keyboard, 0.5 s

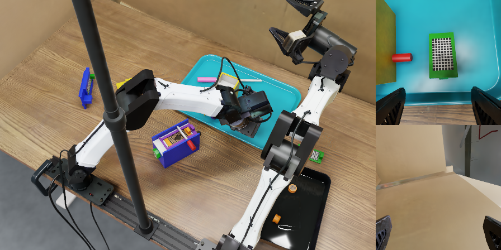R 229 618 749, -79 -18 59, 24 -97 3, 90. L 170 981 679, 26 84 47, 85 3 -52, 68. Camera 1067, -1 83 56, 100 1 0

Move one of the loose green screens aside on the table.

L> d3 f13 w5 k1 x1
